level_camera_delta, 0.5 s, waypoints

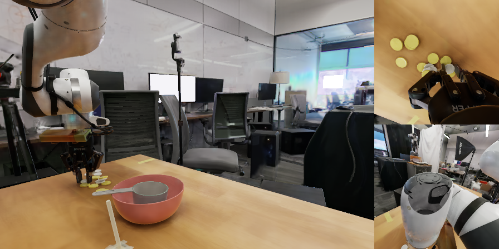R -339 269 694, 1 100 0, -99 1 10, 27. Camera 285, 0 14 99, 100 2 0

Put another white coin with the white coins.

R480464549499493527489
